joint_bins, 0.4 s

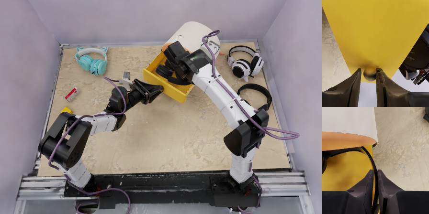R joints 33 114 117 -75 45 66, 408 -156 213, 55 -48 -68, -65 -76 1, 7. L joints -28 105 45 52 19 -87, 387 2 150, 67 -72 -15, 11 -10 99, 22. Camera -26 -8 898, 40 1 -92, -2 -100 -1

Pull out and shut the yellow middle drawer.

131 119 107 146 141 128 0 128 128 128 128 128 128 0
